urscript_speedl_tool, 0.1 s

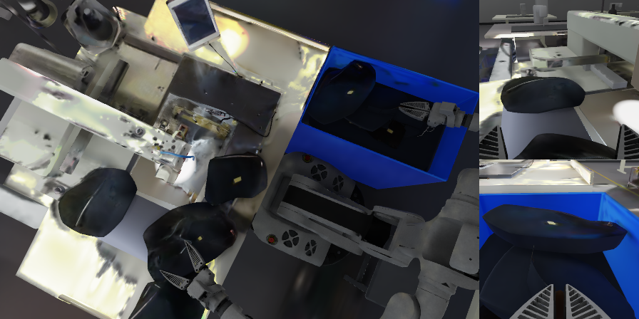R 733 1487 467, -82 44 37, 41 0 91, 9. L -233 1252 -160, -72 37 59, 63 -1 78, 119. Camera 1462, 0 99 15, 100 0 0

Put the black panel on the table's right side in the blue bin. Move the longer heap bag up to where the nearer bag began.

speedl(in_tool([-0.027, 0.038, 0.016, 0.00, 0.00, 0.00]), a=5) # right
rq_move(255) # right
speedl(in_tool([0.000, 0.000, 0.000, 0.00, 0.00, 0.00]), a=5) # left
rq_move(0) # left
